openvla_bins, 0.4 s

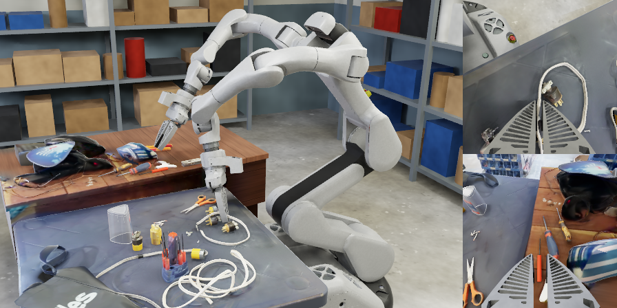R -286 -35 2081, -47 88 -2, -55 -28 78, 24. L -22 222 1815, 18 98 6, -18 10 -98, 10. Camera 864, 0 -94 -34

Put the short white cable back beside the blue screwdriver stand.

128 128 128 128 128 128 54 128 128 128 128 128 128 0
